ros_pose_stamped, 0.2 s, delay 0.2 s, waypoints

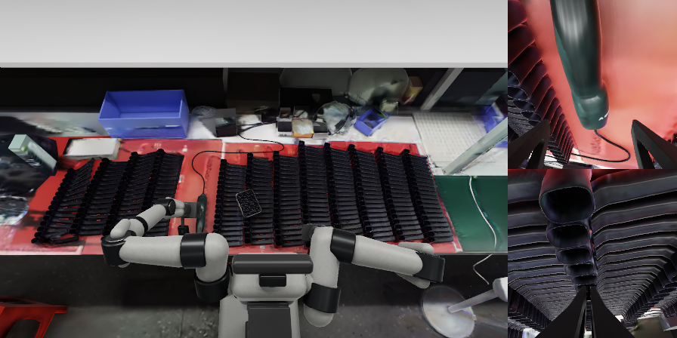R 264 -200 96, 44 9 -89, 3 99 11, 4. L 339 320 100, 31 -20 -93, 7 98 -19, 67. Camera -124 41 1289, 50 1 -86, 2 -100 1
right_pose: {position: {x: 0.2642, y: -0.2002, z: 0.0959}, orientation: {x: 0.026, y: 0.972, z: 0.052, w: 0.227}}
right_gripper: {position: 0.0039}
left_pose: {position: {x: 0.3385, y: 0.3201, z: 0.1004}, orientation: {x: 0.017, y: 0.982, z: -0.100, w: 0.160}}
left_gripper: {position: 0.0674}

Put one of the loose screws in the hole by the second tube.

right_pose: {position: {x: 0.2351, y: -0.2409, z: 0.0709}, orientation: {x: -0.069, y: 0.961, z: 0.018, w: 0.268}}
right_gripper: {position: 0.0000}
left_pose: {position: {x: 0.3387, y: 0.3196, z: 0.1009}, orientation: {x: 0.018, y: 0.982, z: -0.101, w: 0.160}}
left_gripper: {position: 0.0684}
